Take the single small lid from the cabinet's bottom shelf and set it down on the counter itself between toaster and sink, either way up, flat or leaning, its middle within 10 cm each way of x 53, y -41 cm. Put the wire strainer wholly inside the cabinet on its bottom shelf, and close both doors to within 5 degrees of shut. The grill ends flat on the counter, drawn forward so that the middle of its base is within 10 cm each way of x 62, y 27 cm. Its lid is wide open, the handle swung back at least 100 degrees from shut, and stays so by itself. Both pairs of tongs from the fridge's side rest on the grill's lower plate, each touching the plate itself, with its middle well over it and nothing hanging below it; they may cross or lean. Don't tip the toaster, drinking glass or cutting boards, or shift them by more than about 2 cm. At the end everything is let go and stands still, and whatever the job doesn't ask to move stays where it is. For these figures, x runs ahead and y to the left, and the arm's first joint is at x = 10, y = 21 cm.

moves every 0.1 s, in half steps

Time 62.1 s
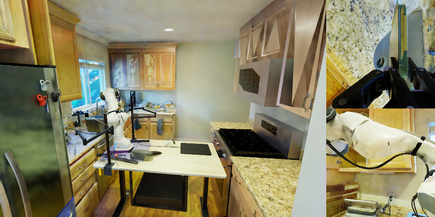C513 R303654824439570538441428536013e343555695

R500512492504496507490
R500506492503498509490
R496500490501496507490
R494494489501496507490
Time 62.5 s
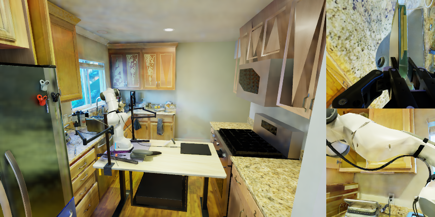C513 R304656824439569539441428536013e343556696

R494492489501496507490
R492490489501496507490
R493490490503496506490
R494490489501496504490
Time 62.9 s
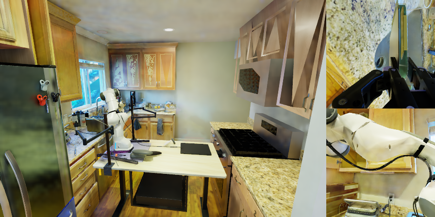C513 R303656824438568539442427535013e343556696

R497492489
R499492490
R500492492
R499492493
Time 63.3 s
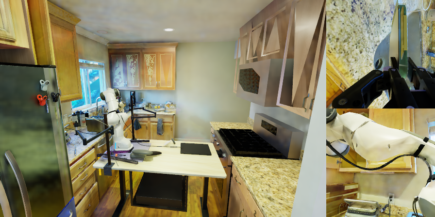C513 R303656824437567538442426535013e344556696

R500494494
R500496497
hold
hold
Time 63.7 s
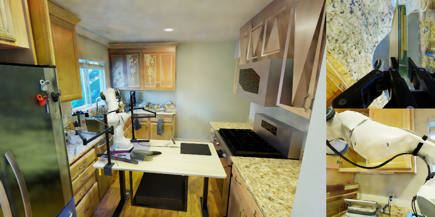C513 R303655823436567538443426534013e344555696

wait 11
R496522504
R493542507
R487562510
R487572515
R484576521
